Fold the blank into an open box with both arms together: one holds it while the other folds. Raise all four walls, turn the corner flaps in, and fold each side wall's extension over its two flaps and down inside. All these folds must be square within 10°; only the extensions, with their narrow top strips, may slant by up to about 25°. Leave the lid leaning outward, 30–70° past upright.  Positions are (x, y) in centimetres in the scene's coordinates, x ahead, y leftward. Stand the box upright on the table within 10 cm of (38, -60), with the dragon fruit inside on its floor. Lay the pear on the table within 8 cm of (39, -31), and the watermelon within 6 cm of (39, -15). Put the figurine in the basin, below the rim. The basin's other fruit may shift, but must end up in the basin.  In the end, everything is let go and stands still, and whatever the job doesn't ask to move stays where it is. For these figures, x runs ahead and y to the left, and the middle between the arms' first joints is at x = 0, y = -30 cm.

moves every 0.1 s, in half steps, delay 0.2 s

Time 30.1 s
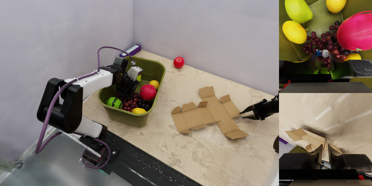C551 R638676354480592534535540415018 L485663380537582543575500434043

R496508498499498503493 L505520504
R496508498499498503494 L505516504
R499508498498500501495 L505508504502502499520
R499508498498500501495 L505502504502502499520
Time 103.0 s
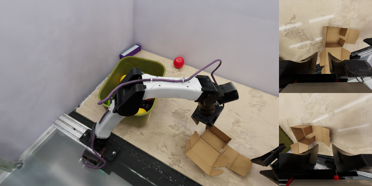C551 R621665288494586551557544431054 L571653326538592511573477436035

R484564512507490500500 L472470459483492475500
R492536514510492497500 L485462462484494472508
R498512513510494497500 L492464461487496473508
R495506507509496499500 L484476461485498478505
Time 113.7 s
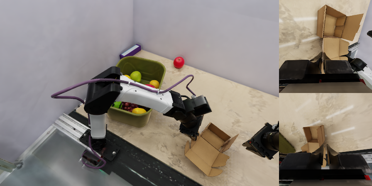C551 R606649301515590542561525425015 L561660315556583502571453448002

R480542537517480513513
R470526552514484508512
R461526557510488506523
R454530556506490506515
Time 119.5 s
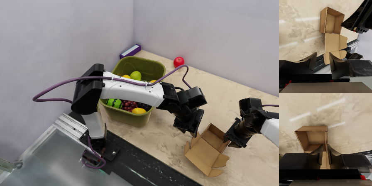C551 R598663312517596521569504427020 L553649318556583502569454444043

R482428444537516520507 L437436559527558503511
R463468431531514522508 L439432554526560501518
R448498426524510521500 L440428553527562498511
R454514443513506515500 L454440533521550497507
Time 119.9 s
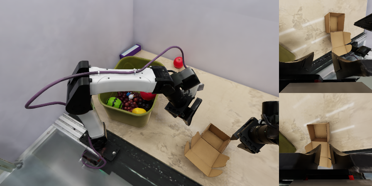C551 R597647306514590540562524425034 L545640329555584502558463427064

R452518449515508514500 L456444532520550498511
R448518449519508512500 L453446531520550498510
R453524453513506511500 L462452531517544497508
R452516449519506510506 L459458537519544496500
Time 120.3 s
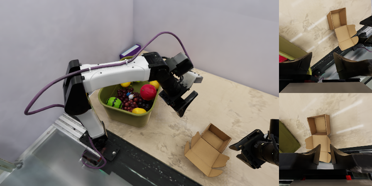C551 R591648296510587548556535425037 L538633336553584499542472414079

R452516449520510511506 L455466537520548498500
R459526452512508509500 L461468532516544496500
R478522466506508506500 L457470541518546495500
R500514488499510503500 L452476546520552495500
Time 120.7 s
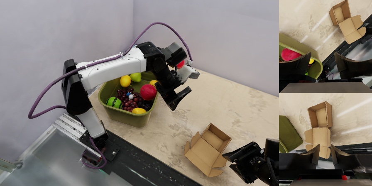C551 R581649287505580560553549431042 L531629345551586498526482405083

R510520497493510500500 L447478556525558495500
R509520495492506498500 L443478562527560494500
R509520495494504497500 L444478560527564494500
R507518496494504497500 L446482559525566495500
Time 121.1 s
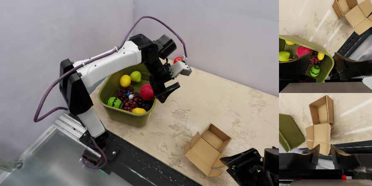C551 R580648286505578562550552431042 L523629353550587497511490401083

R507516496496502498500 L448488558525566495500
R506510499 L452498557523566496500
R503504501 L461524552521564497500
L471540546519560496500
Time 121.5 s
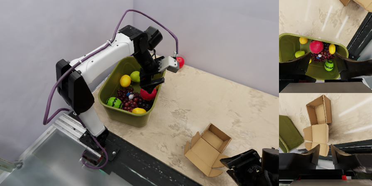C551 R581651285506580560549549428042 L513627364549587497487504401083

L484542532513550495500
L494550522509542495500
L505546520508534493500
L510542517507528492500
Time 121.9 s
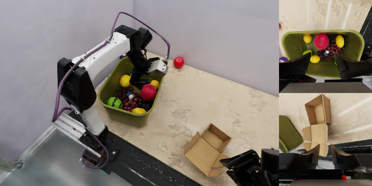C551 R581651285507580559549549428042 L506632372545589495465512407083

L512536516504522491500
L512528516504518491500
L512524514501516490500
L512522509499514491500
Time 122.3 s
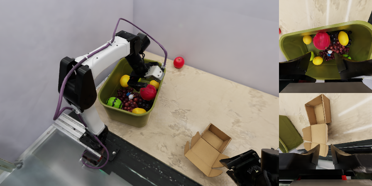C551 R581651285507580559549549428042 L505639375544590494455516412083

L511522507498512492500
L510522506498512492500
L509522504498512492500
L508516502496510493500
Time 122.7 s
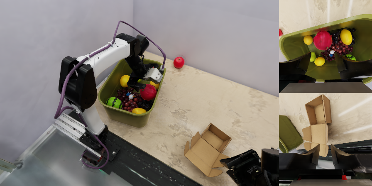C551 R581651285507580560550549428042 L505641376544589494451518415083

L512510500495508491500
L512506498493506492500
L511504496493504492500
L511506496493504492500
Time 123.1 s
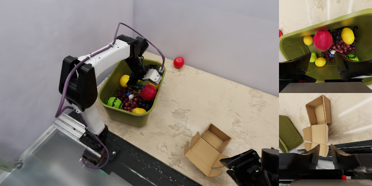C551 R581651285507580560550549429042 L504643377544589494449520416083

L511506496493504492500
L509504495494504494500
L507504496495502496500
L502502496
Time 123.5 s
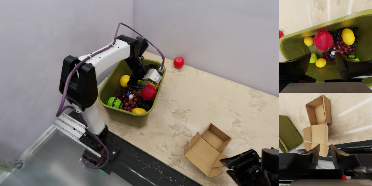C551 R581651285507580560550549429042 L505643377546588492449519416083

hold
hold
hold
hold
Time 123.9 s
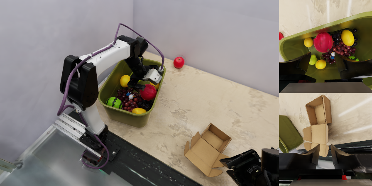C551 R581651285507580560550549429042 L506644377547588491448519416083

hold
R501510506 L511524499
R501516511 L520544498
R503522514 L527556498
R502522512 L529542502
R503526517498500501492 L530530504
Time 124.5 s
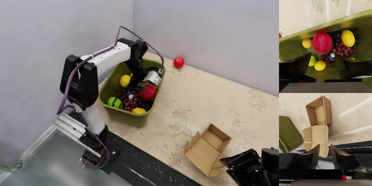C551 R581652286507580560550550429042 L506648376547588490448518416083

R501526518498498501492 L526522506
R499528519498498501494 L523520503
R499520514 L515516503
R499516514501498502495 L514516501
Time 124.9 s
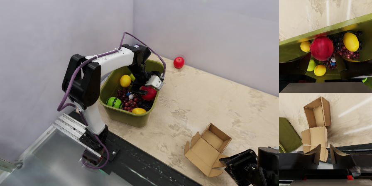C551 R582655288508580559549549428035 L509653376548587490448519417083

R499514514501498502495 L512514500
R498518513 L513516499
R498522513 L512516498
R499522510 L512518498
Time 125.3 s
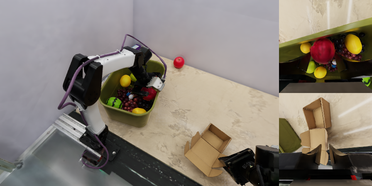C551 R583658290508580559549549428030 L511656376548587490448519417083

R499516510 L509514499
R497510506501498502491 L507510500
R496504505501498502491 L505504501
R497504502501498502482 L504502500
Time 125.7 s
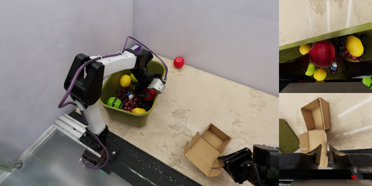C551 R583660291508580559549548427029 L512658376549587490448519417083

R496506500498498501485 L502502499
R495506499498498501487 L502502499
R496506498498498501492
R496504498
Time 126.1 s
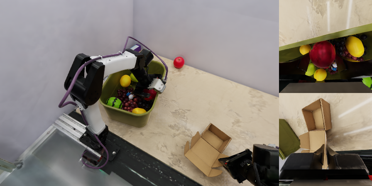C551 R583660292508580560549549428004 L513658376548587490448519417083

R499504498
R496504498
R498504497
R498504497
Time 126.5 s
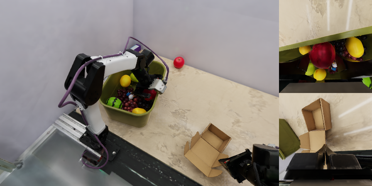C551 R583660292508580560549549428001 L513658376547588491449519416083

R498504497
R500504496 L503500501500502500491
R500502496 L503500501500502500491
R500504496 L503500501500502500482
R500502496 L503498501500502500482
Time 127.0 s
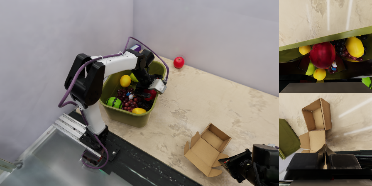C551 R583660292508580560549549428001 L512658376547588491449519416080

R500502496 L503498501500502500482
R500502496 L503498501500502500491
R500502496 L503498501500502500491
R500502496 L503498501500502500491
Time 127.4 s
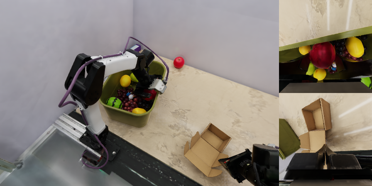C551 R583660292508580560549550428001 L512658376547588491449519416078

R500502496 L503498501
R500502496
R500502496
R500502496
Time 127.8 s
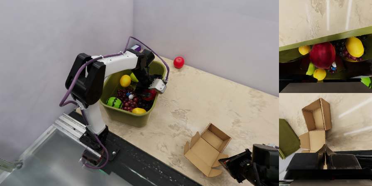C551 R583660292508580560549550428001 L512658376546588491449518416078

R501502497
R501502497
R498502497
R498502497
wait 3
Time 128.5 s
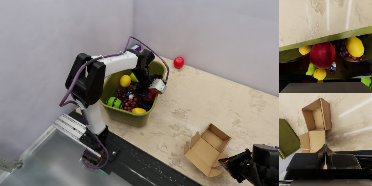C551 R583660292508580560549549428001 L512658376546588491448518416078

hold
L488454502
L474410503
L470366503499496498490
L463348496496492500490
L454348485490486503490
L456354475485484506490
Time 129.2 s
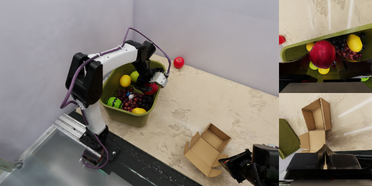C551 R583660292507580560549549428001 L514646379548588493447522418078

L477390456479480507490
L498426441474478510490
L522474425470474512490
L542496421475474512490
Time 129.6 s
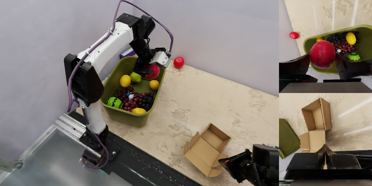C551 R583660292507580560549549428001 L513621380551586498451527417078

L549506428481472511490
L528506456487472510490
L533504469491470508490
L541502474494468506490
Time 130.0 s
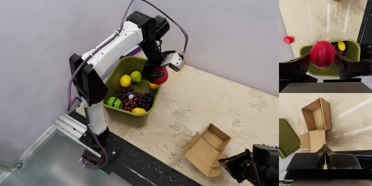C551 R583660292507580560549549428001 L523619366547588490453515413078

L558500469496468505490
L548496475498474501490
L549496477497472499490
L549498481498468501490
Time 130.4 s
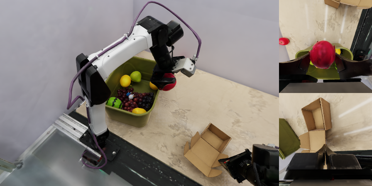C551 R583660292507580560549549428001 L530620360545589490458511410078

L561500474498468501490
L551500480500474500490
L550508478499472498490
L550512483500470496490
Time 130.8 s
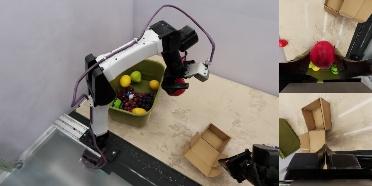C551 R583660292507580560549549428001 L539621353544589491464508407078

L563516478500470496490
L553516484500474496490
L553522484498474497490
L555520487499472494490
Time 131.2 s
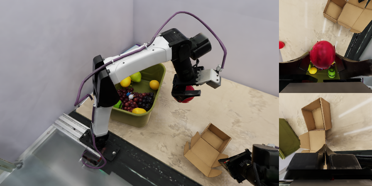C551 R583660292507580560549549428001 L547624347544589492469506405078

L566522478499472494490
L555520483500476496490
L559522482500474496490
L561516486500472493490
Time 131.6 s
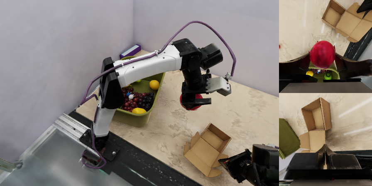C551 R583660292507580560549549428001 L557630339543590492475504403078

L572514482501470490490
L561508486501476490490
L560512484499476491490
L561512486499474491490
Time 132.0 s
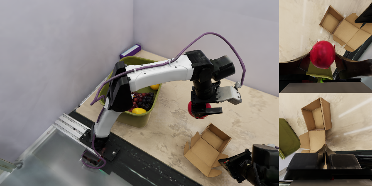C551 R583660292507580560549549428001 L564635334543590494480503402078

L574514481499472489490
L560510484499476491490
L557520483499476494490
L557524486500476496490
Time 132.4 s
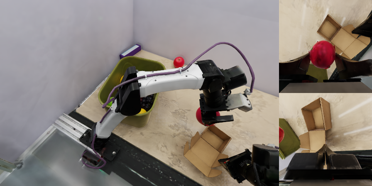C551 R583660292507580560549549428001 L573639329544590495485501401078

L563524485500474493490
L550520490501478495490
L535524494501482497490
L530516504502484496490
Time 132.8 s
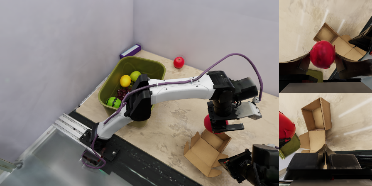C551 R583660292507580560549549428001 L581646323544590496490500400078

L530512508502484496490
L528512509502486496490
L523510508502488496490
L514508508502488499490
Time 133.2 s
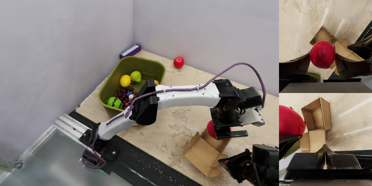C551 R583660292507580560549549428001 L585651320543590496492499400078

L512504509503488498490
L513500511502488496490
L510504510503488498490
L511504512503488498490
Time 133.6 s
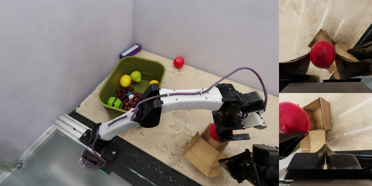C551 R583660292507580560549549428001 L587654318542590496493499400078

L512500514503488498490
L509496516503488498490
L504490519503488498490
L499488519503488498490
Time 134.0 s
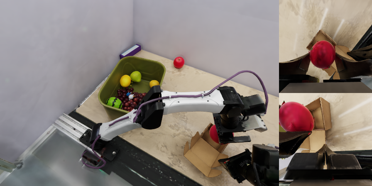C551 R583660292507580560549549428001 L589656317542591496493499400078

L498488517503488498490
L499488519503490498490
L498488517503490498490
L499488514501494497490
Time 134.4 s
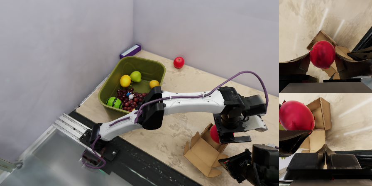C551 R583660292507580560549549428001 L589656317542591497494499400078

L500488512
L500488507
L500490504
L500490504
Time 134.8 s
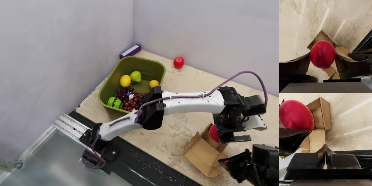C551 R583660292507580560549549428001 L589656318542591498497500400078

L500490504
L500490504
L499490503
L499490503
L500490500
L504492500
L504496500
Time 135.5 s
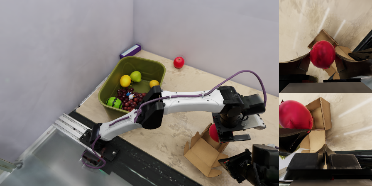C551 R583660292507580560549549428001 L588656319542591499497500400078

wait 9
L507516500
L513532502500498500490
L511548503
L505566501
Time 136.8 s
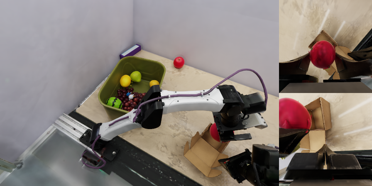C551 R583660292507580560549549428001 L590654319544590499497500400078

L498576501501498506490
L498560501
L505536501
L507518500
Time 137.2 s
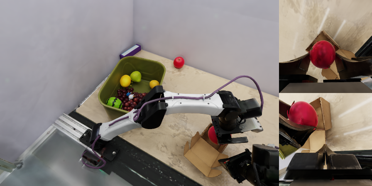C551 R583660292507580560549549428001 L589665319541591499497500400078

L504512502
L501512502
L496518500
L494516501
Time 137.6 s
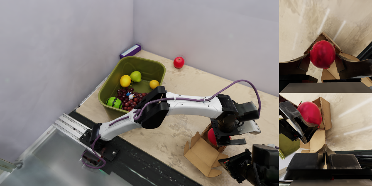C551 R583660292507580560549549428001 L591668319543590499497500400078

L496514500
L496510500
L496504500
L494502501
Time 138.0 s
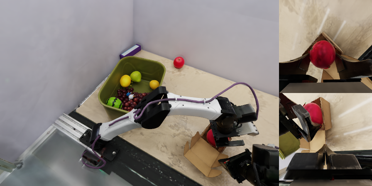C551 R583660292507580560549549428001 L591671319543590499497500400078

L494498501500500500514
L492498502501500502508
L491500501499500503507
L491500501
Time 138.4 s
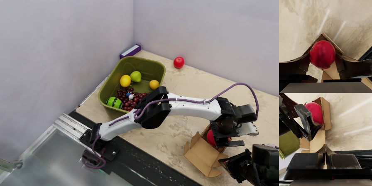C551 R583660292507580560549549428001 L592671319544590499497500400084

L491500501
L494498501
L494498501
L496500500
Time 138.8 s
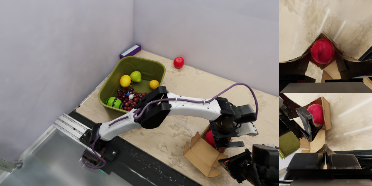C551 R583660292507580560549549428001 L591671319543590499497500400085

L496502500
L497502499
L496502500
hold
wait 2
